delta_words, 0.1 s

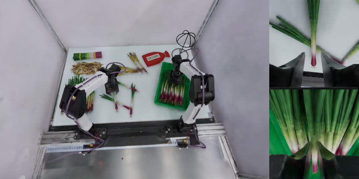R 274 909 497, 3 99 11, 97 0 -25, 13. L -158 886 424, -5 99 16, 97 1 23, 34. Camera 963, -1 89 45, 100 1 0

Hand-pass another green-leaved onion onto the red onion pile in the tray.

R close 1 L right 0 close 1
